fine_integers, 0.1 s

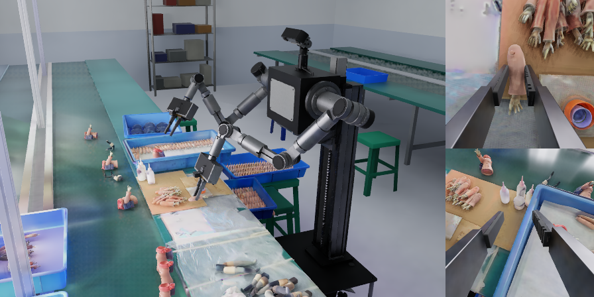R 499 -382 211, 58 24 -78, 40 -92 2, 37. L 478 1 41, 42 1 -91, 6 -100 1, 19. Camera 943 1614 869, -32 -88 -34, -94 34 0
49864,-38184,21149,-27956,-5873,-9939,3700,47765,71,4083,-30677,-919,-6678,1940

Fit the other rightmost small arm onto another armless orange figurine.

49883,-38439,21056,-27890,-5933,-9955,3537,47650,-43,4187,-30526,-1740,-6652,0
